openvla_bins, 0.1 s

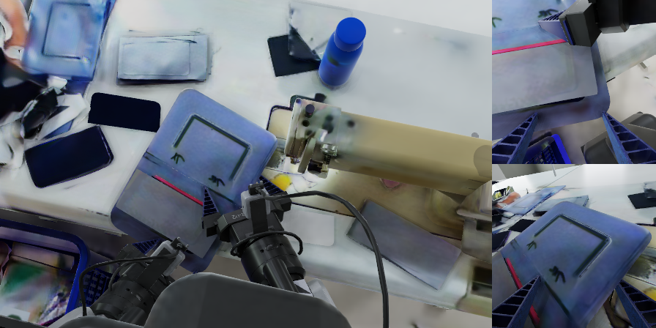R -26 34 1128, -38 -74 56, 92 -27 27, 97. L -128 171 1113, 37 -37 85, 77 64 -5, 87. Camera 1134, 0 -22 -98

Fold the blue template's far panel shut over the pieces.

129 129 126 132 132 116 243 128 128 128 126 129 128 216
